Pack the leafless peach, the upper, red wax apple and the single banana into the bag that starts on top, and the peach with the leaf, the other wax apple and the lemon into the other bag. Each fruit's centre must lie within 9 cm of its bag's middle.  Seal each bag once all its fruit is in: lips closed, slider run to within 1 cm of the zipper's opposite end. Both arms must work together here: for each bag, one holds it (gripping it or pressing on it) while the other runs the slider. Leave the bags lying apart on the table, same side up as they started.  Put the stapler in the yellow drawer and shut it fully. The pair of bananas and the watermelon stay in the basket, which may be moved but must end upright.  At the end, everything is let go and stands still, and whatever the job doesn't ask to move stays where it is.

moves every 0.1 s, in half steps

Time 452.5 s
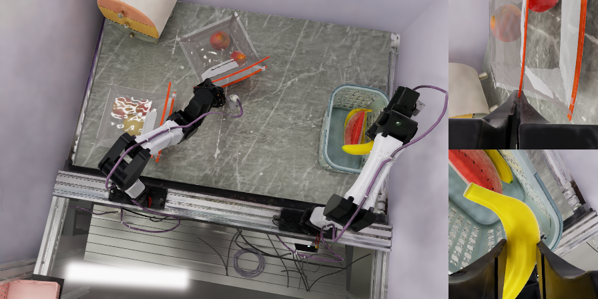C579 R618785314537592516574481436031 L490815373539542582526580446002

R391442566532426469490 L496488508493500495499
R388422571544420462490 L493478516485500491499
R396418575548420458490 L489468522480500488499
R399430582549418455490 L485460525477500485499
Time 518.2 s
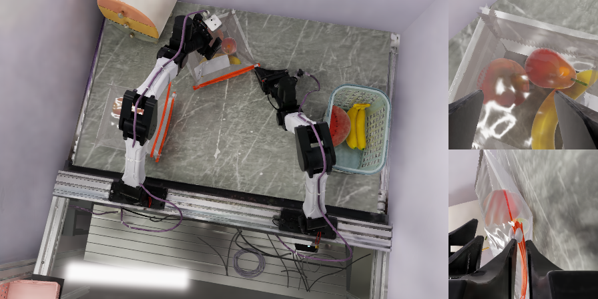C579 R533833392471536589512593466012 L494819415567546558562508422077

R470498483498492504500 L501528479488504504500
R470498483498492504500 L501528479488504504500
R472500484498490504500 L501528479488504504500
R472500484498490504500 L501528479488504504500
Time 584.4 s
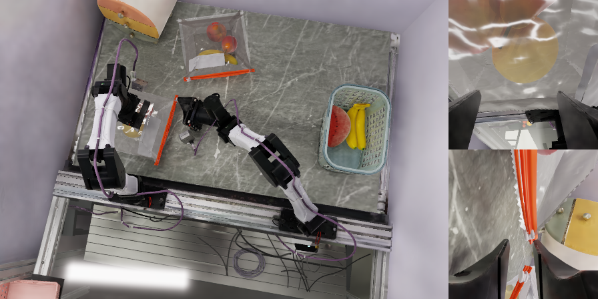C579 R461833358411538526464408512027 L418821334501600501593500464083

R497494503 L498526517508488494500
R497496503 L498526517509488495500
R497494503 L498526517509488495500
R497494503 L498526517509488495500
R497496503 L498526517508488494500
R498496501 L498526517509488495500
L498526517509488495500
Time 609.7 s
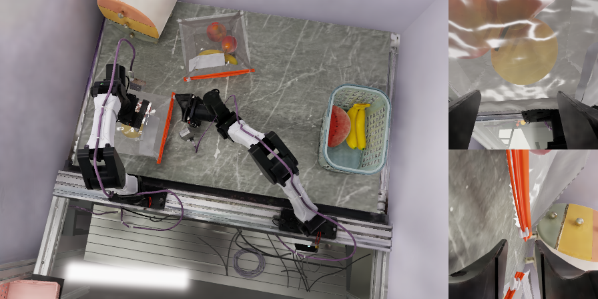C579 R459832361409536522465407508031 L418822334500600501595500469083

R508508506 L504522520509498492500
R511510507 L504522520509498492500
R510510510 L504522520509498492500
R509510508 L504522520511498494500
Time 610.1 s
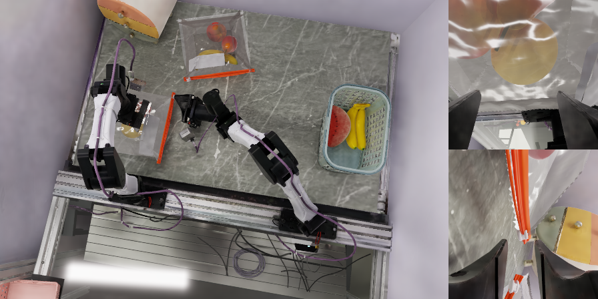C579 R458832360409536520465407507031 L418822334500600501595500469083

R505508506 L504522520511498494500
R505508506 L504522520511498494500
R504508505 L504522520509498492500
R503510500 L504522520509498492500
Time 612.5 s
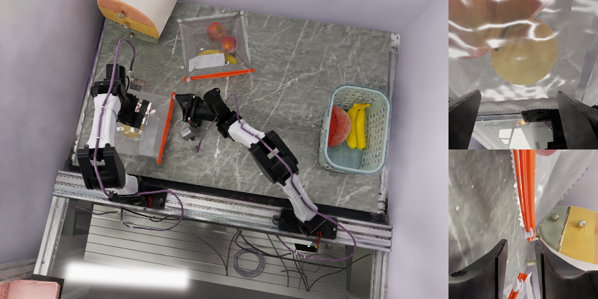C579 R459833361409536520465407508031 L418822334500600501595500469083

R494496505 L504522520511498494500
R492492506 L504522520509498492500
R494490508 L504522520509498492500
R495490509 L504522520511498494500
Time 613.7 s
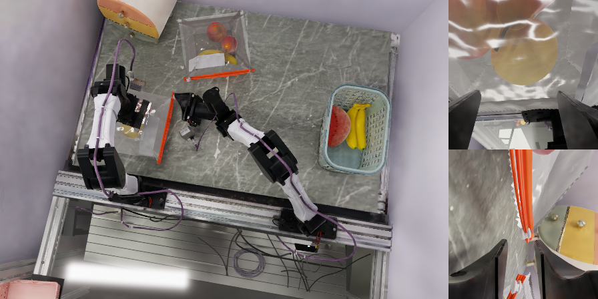C579 R459833362409536521465407508031 L418822334500600501595500469083

L504522520509498492500
L504522520511498494500
L504520520511498494500
L504522520511498494500
L504522520509498492500
L504522520509498492500
L504522520511498494500
R499500498 L504520520511498494500
R496500498 L504520520511498494500
R495500497498500501495 L504522520509498492500
R493500495498500501495 L504522520509498492500
R493500495498500501493 L504522520509498492500
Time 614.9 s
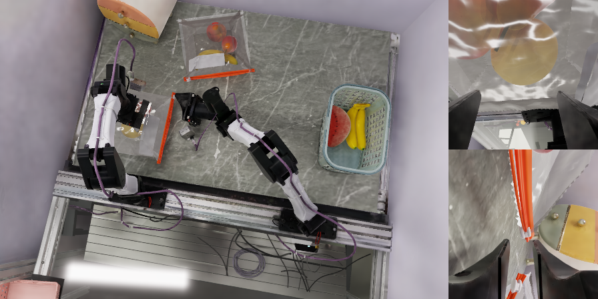C579 R459833362409536521465407508026 L418822334500600501595500469083

R495500494 L504520520511498494500
R495500494 L504520520511498494500
R495500494 L504520520511498494500
R495500494 L504522520511498494500
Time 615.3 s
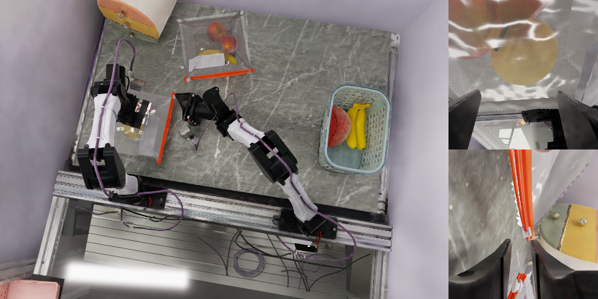C579 R459833362409536521465407509023 L418822334500600501595500469083

R495500494 L504522520509498492500
R495500494 L504522520509498492500
R495500494 L504522520511498494500
R496500495 L504520520511498494500
L504520520511498494500
L504522520509498492500
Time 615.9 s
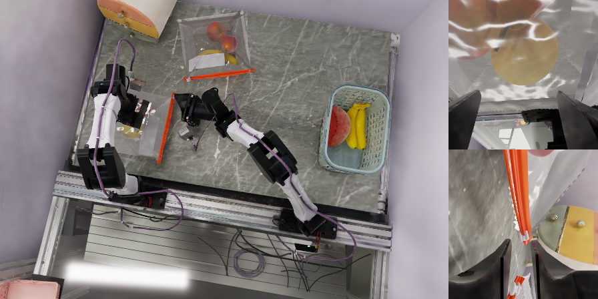C579 R458832361409536521465407508023 L418822334500600501595500469083

R503504500 L504522520509498492500
R503504500 L504522520509498492500
R503504500 L504520520511498494500
R503504500 L504520520511498494500
R503506500 L504520520511498494500
R503504500 L504522520509498492500
R503504500 L504522520509498492500
R503504500499500498495 L504522520511498494500
R503504500499500498495 L504520520511498494500
R503504500499500498490 L504520520511498494500
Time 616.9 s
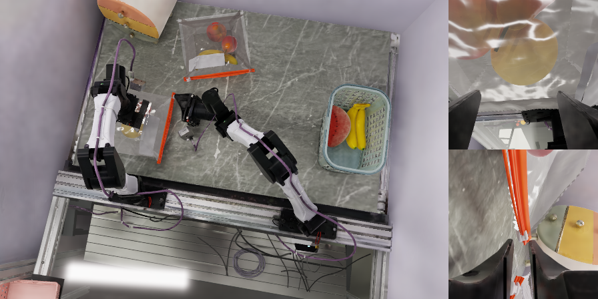C579 R458832361409535521466406508018 L418822334500600501595500469083

R502504499499500498491 L504522520509498492500
R502504499499500498492 L504522520509498492500
R500500500500500500495 L504522520511498494500
R500500500500500500495 L504520520511498494500
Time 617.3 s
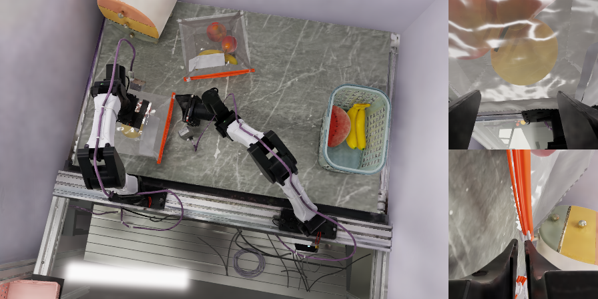C579 R458833361409536521465407509010 L418822334500600501595500469083

R500500500500500500495 L504520520511498494500
R500498500500500500495 L504522520509498492500
R500500500500500500505 L504522520509498492500
L504522520511498494500
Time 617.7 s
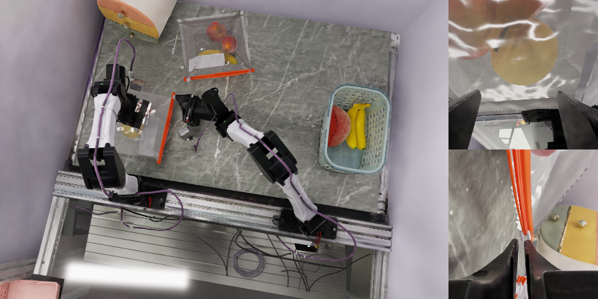C579 R458833361409536521465407509009 L418822334500600501595500469083

L504520520511498494500
L504520520511498494500
L504522520509498492500
L504522520509498492500
L504522520511498494500
L504520520511498494500
L504520520511498494500
L504522520509498492500
L504522520509498492500
L504522520511498494500
L504520520511498494500
R497498497 L504520520511498494500
R496500493 L504522520509498492500
R496500488 L504522520509498492500
R495500484 L504522520511498494500
R493500475 L504520520511498494500
R492500468 L504520520511498494500
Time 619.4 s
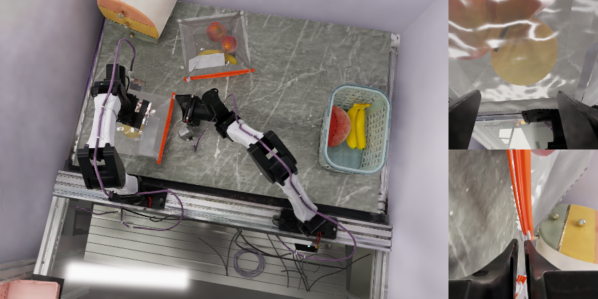C579 R458833361409535523466407508009 L418822334500600501595500469083

R490500462 L504522520509498492500
R489500455 L504522520509498492500
R489500455495494497500 L504522520511498494500
R488502450493492495500 L504520520511498494500
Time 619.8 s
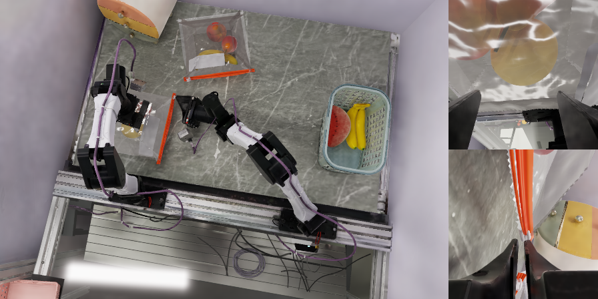C579 R458833361410534526466406507009 L418822334500600500595500468083

R485502447492492496500 L504520520511496494500
R484502446492492496500 L504522520511496494500
R482502443492490496500 L502522522511494494500
R481502438492490496500 L502522522511494494500
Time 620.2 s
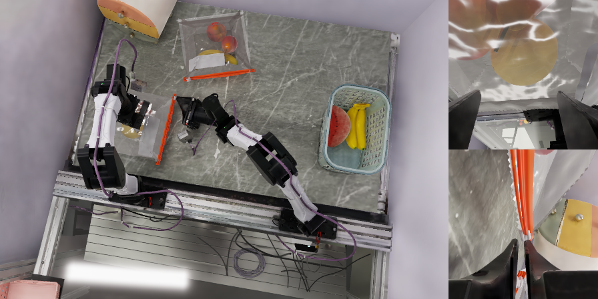C579 R459833360410534528466406507009 L418822334500600500594500466083

R479502437492488496500 L503522523511494494500
R478502438490488498500 L503522523511492494500
R476502442490486498500 L503522523511490494500
R476502445490486498500 L503520523511490494500
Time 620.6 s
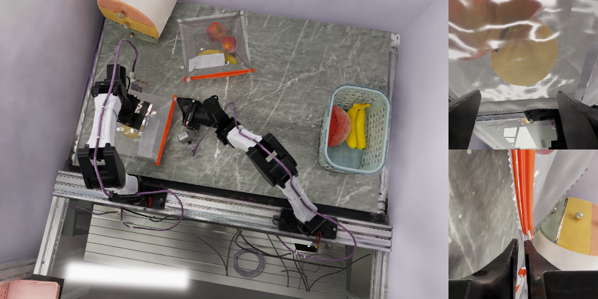C579 R459833359411534529466406507009 L418822334500600500594500465083

R476502445490484498500 L503520523512490493500
R476502445490484498500 L503520523512490493500
R476502445490484498500 L503520523512490493500
R477502447490486498500 L503520523512490493500
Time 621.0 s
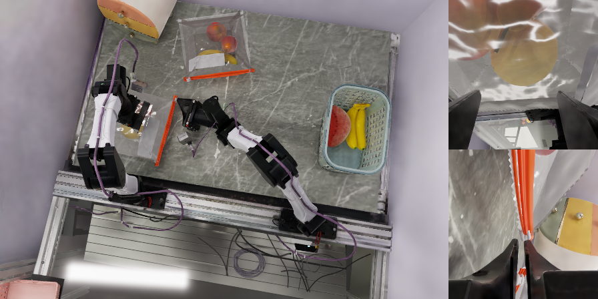C579 R459833358411535529466406508009 L418822333500600499593499464083

R475502451490486498500 L505520525512488493500
R476502458493486498500 L503520526513488494500
R475502463496486501500 L504520527512486493500
R475502466497486503500 L504520527512486493500
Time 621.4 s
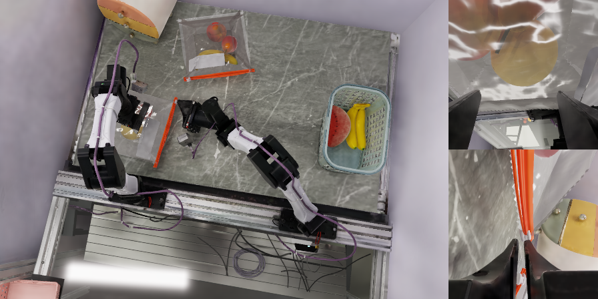C579 R460833357411537528464407510009 L417822333500600499593500464083

R476502468497486503500 L506522526512486493500
R475502469497486503500 L505522525512486493500
R475502469497486503500 L505522525512486493500
R475500469497486503500 L506520526513486494500
R475502469497486503500 L506520526513486494500
R475502469497486503500 L506520526514486491500
R475500469497486503500 L506520526514486491500
R475500469497486503500 L506522526512486493500
R475502469497486503500 L506522526512486493500
R477502475497488503500 L506520526512486493500
R480500482498488504500 L506520526514486491500
R483500488498490504500 L506520526514486491500
R485500494498490504500 L506520526512486493500
R487500500500490503500 L506520526512486493500
R489500506500492503500 L506522526512486493500
R488500504500492503500 L506520526514486491500
R490500510498492504500 L506520526514486491500
R493500516500494503500 L506520526514486491500
R493498516500494503500 L506522526512486493500
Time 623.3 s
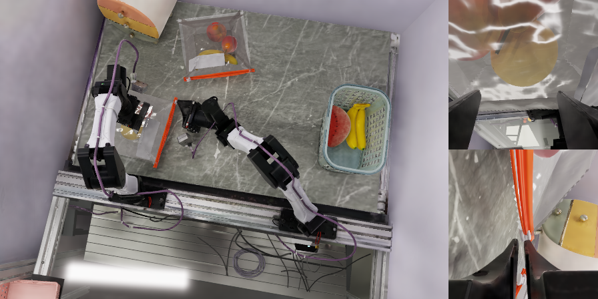C579 R460833357412538528464407511009 L417822333500600499593500464083

R495500522500494503500 L506522526512486493500
R499498527501496504500 L506520526514486491500
R499498527501496504500 L506520526514488491500
R499498527502496506500 L506520526514488491500
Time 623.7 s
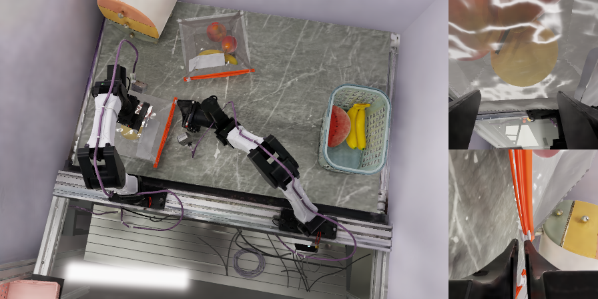C579 R460833357412539527463408512009 L417822333500600499593500464083

R499498527502496506500 L506522526514488491500
R499498527502496506500 L506522526514488491500
R499498527502496506500 L506520526514488491500
R499498527504498505500 L506520529514488491500
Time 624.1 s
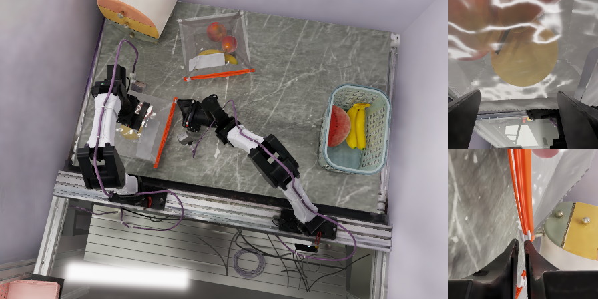C579 R459833357411539525463408512009 L417822333500600498594500465083

R499500524505498506500 L506520529514488491500
R501498523507502505516 L507522528514490491500
R502498522505502503516 L507522528514492491500
R502498522507504502513 L507520528514492491500
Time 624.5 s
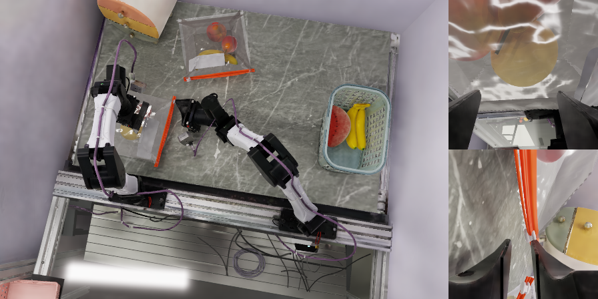C579 R458834356410539521463408513024 L417822333499600498594500467083

R504488527508506504500 L508520529514494491500
R507488528510508502500 L508520529514494491500
R507488525510508502500 L507520528514496491500
R509490524508508501500 L507520528514496491500
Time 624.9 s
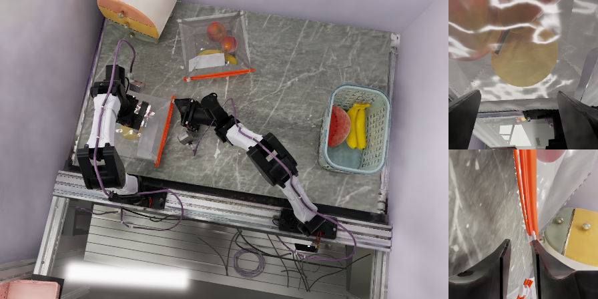C579 R458834357410537521465407512024 L417822333499600498595500469083

R511490522508508501500 L507520528514496491500
R511490520506508501500 L507522528514496491500
R510490518506508501500 L507522528514496491500
R508490516506506501500 L507520528514498491500
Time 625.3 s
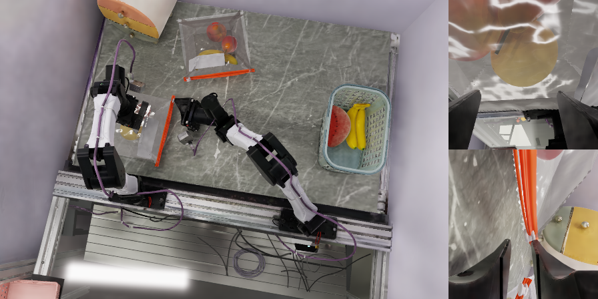C579 R458833358409536522465407510024 L417822333499600498595500469083

R509490514503506500500 L508520529514498491500
R510500510 L508520529514498491500
R512508506497504497500 L507522528514496491500
R510510502 L507520528514496491500
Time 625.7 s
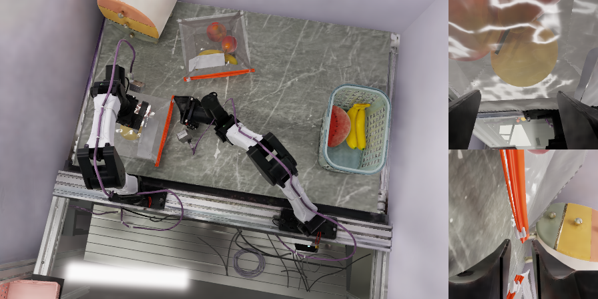C579 R458832359409535525466406508024 L417822333499600498595500469083

R508508501 L507520528514496491500
R507508499 L508520529514498491500
R506508498 L507522528514496491500
R505508496 L507522528514496491500
R503508495 L507520528514496491500
R503508495 L508520529514498491500
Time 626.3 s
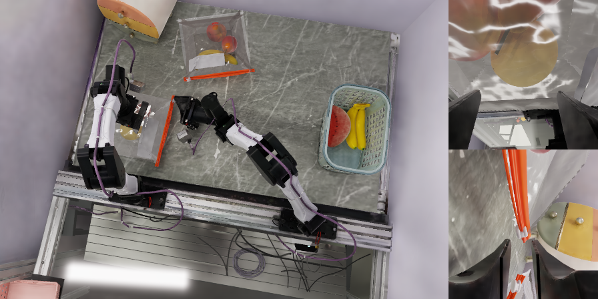C579 R458832359410535525466406509024 L417822333499600498595500469083

R505506496 L508520529514498491500
R503504497 L507522528514496491500
R502504496 L507522528514496491500
R502504496 L507520528514496491500
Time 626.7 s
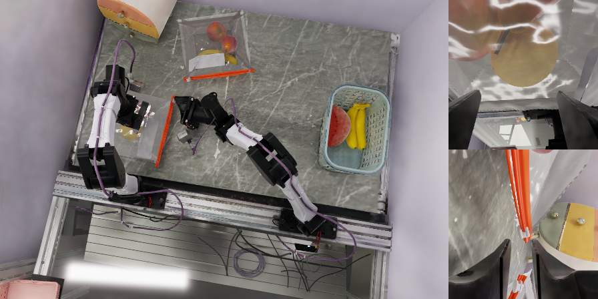C579 R458833359410536525465407509024 L417822333499600498595500469083

R502502496 L507520531514498491500
L508520529514496491500
R500496500 L507522528514496491500
R498494501 L507520528514496491500
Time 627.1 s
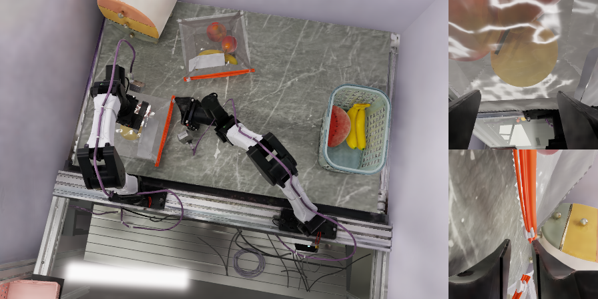C579 R458834359410537524465407510024 L417822333499600498595500469083

R498494501 L507520528514496491500
R497494500 L508520529514498491500
R497494500 L507522528514498491500
R498494504 L507522528514496491500
R499494506 L507522528514496491500
R499494508 L508520529514498491500
R497494513 L508520529514498491500
R497494513 L508520529514496491500
R494492515501496502500 L507520528514496491500
R493490516 L507520528514496491500
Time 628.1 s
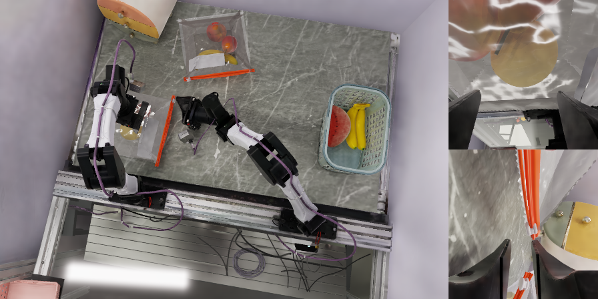C579 R459834360410537524464407511024 L417822333499600498595500469083

R491490518 L507520528514496491500
R491494518 L507522528514496491500
R490500516 L507522528514496491500
R489504512 L507522528514496491500
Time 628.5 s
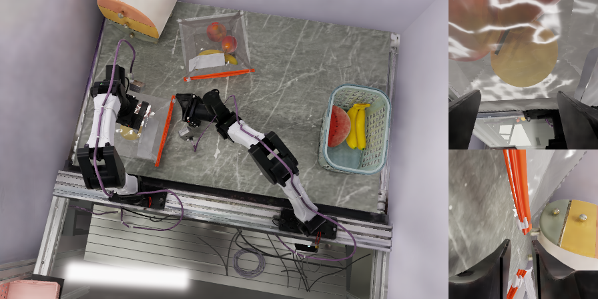C579 R459832362410536524466407510024 L417823333499600498595500469083

R489506509 L508520529514498491500
R491512505 L508520529514498491500
R491514505 L508520529514498491500
R491514505 L507520528514496491500
R491512505 L507522528514496491500
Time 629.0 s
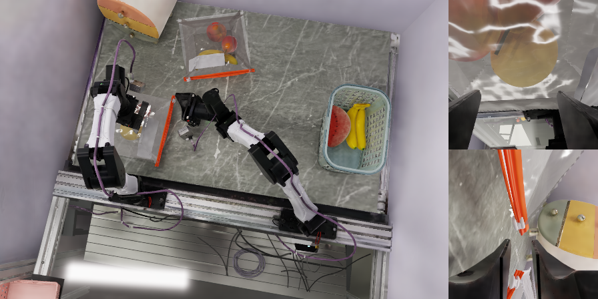C579 R459832362410536524466407510024 L417823333499600498595500469083

R493512504 L507522528514496491500
R495506504 L507522528514496491500
L507520531514496491500
R498496501 L507520531514496491500
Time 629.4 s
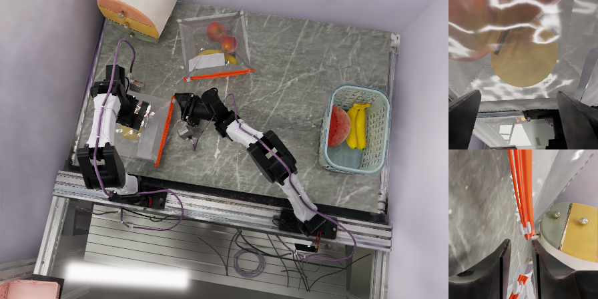C579 R458833362410536523465407509024 L417823333499600498595500469083

L508520529514498491500
L507520528514498491500
L507520528514498491500
L507520528514496491500
L507522528514496491500
R500500500500500500495 L507522528514498491500
R500500500500500500495 L507522528514498491500
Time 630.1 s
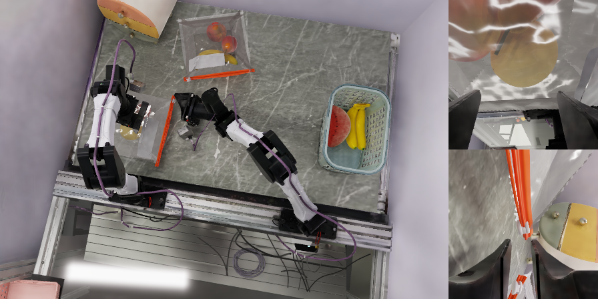C579 R458833362410536523465407509022 L417823333499600498595500469083

R500500500500500500492 L508520529514498491500
R500500500500500500492 L508520529514498491500
R500500500500500500492 L508520529514496491500
R500500500500500500494 L507520528514496491500
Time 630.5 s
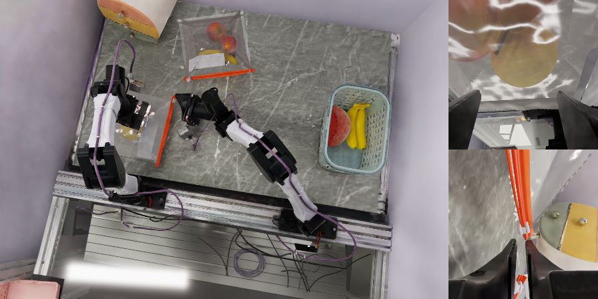C579 R458833362410536523465407509011 L417823333499600498595500469083

L507520528514496491500
L507522528514496491500
L507522528514496491500
L507522528514496491500
L508520529514498491500
L508520529514498491500
L508520529514496491500
L507520528514496491500
L507520528514496491500
L507522528514496491500
L507522528514496491500
L507522528514496491500
L508520529514496491500
L507520531514498491500
L508520529514496491500
L507522528514496491500
L507522528514496491500
L507520528514496491500
R499500496 L508520529514498491500
R498500491 L508520529514498491500
R497500487 L507522528514496491500
R499500486 L507522528514496491500
R500500484 L507520528514496491500
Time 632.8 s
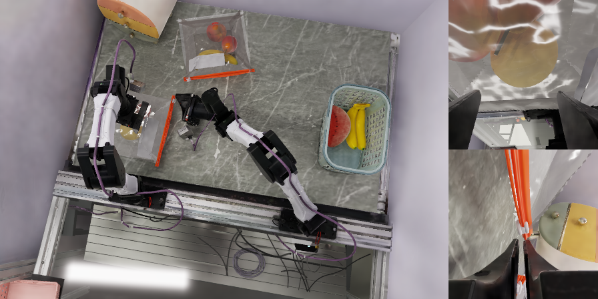C579 R458833362410536523465407509008 L417823333499600498595500469083

R500500482 L508520529514498491500
R499502477 L508520529514496491500
R495496475 L507522528514496491500
R494492474 L507522528514496491500
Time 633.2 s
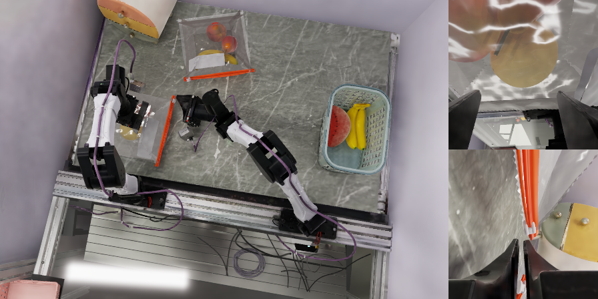C579 R459834362410536523465407509008 L417823333499600498595500469083

R492490471 L507520528514496491500
R492490471 L508520529514498491500
R490490472 L508520529514496491500
R490488472 L507522528514496491500
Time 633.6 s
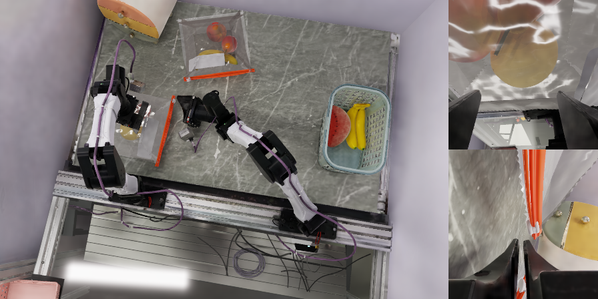C579 R459835361410536524465407509008 L417823333499600498595500469083

R488486473 L507522528514496491500
R488484473 L507520528514496491500
R488484473 L507520531514496491500
R487484475 L508520529514496491500
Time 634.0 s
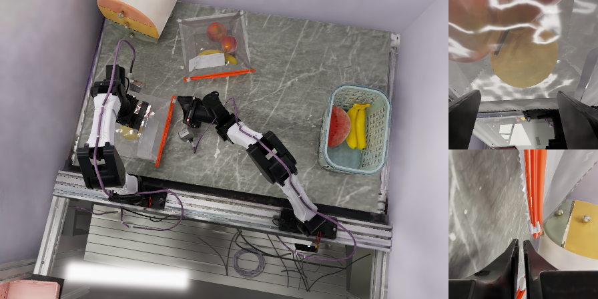C579 R459835361411537526464407509008 L417823333499600498595500469083

R487486477 L508522529514496491500
R485488481497494503500 L507522528514498491500
R486490483498494501500 L507520528514496491500
R487492485498492501500 L508520529514496491500
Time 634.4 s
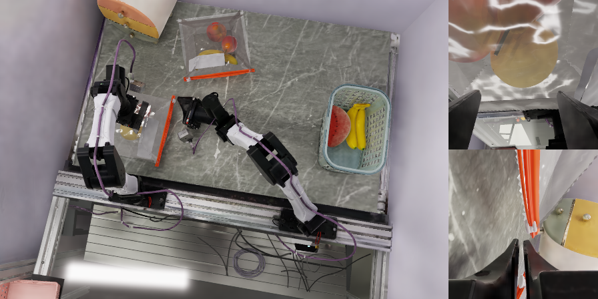C579 R460834360411537527464407511008 L417823333499600498595500469083

R487492485500494503500 L508520529514496491500
R487494487500494503500 L507522528514496491500
R487494487500494503500 L507522528514496491500
R488494489501494502500 L507520528514496491500
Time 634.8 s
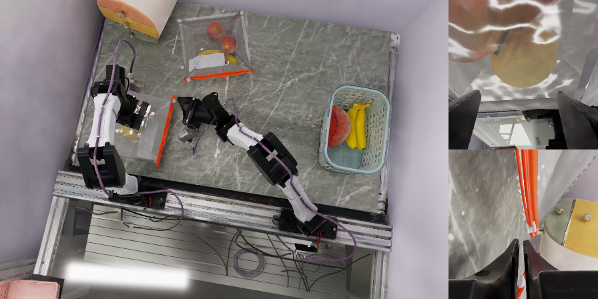C579 R459834360411537527464407511007 L417823333499600498595500469083

R488494489501494502500 L508520529514496491500
R488494489501494502500 L508520529514496491500
R488494489501494502500 L507522528514496491500
R490494490501494502500 L507522528514496491500
R490496490501494502500 L507522528514496491500
R490496490501494502500 L508520529514496491500
R490494490501494502500 L508520529514496491500
R490496490501494502500 L508520529514496491500
R491496492 L507522528514496491500
R490496490501494502500 L507522528514496491500
R491496492 L507520528514496491500
R491496492 L508520529514496491500
R490494490501494502500 L508520529514496491500
R491496492 L507522528514496491500
R492496494501494502508 L507522528514496491500
R496496495501494502508 L507520528514496491500
R499494498501494502516 L508520529514496491500
R498490501503494503511 L508520529514496491500
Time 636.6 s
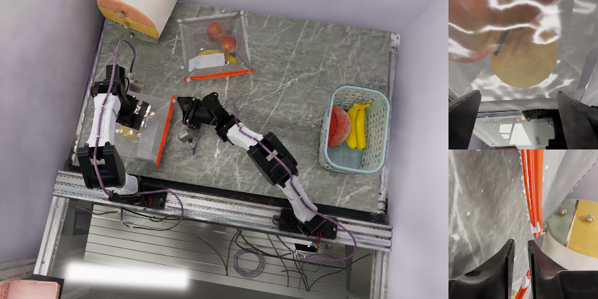C579 R459835359411539525463408512020 L417823332499600498595500469083

R498488501504494505508 L508522529514496491500
R501488507504498505500 L507522528514496491500
R520494538506510501500 L508520529514498491500
R544498575506524498500 L508520529514498491500
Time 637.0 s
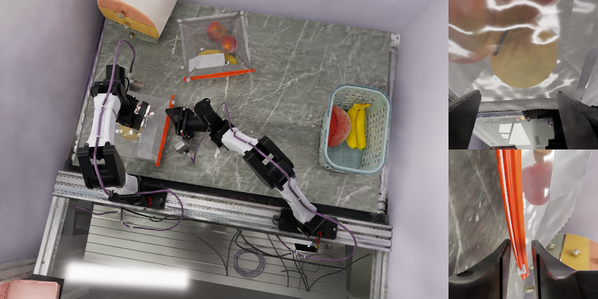C579 R450833347407535509465407508024 L417823332499600498595500469083

R559500601507532496500 L508520529514498491500
R559502607509534495500 L509522526514498491500
R559500610509534495500 L507522528514498491500
R555502612509534495500 L508520529514498491500
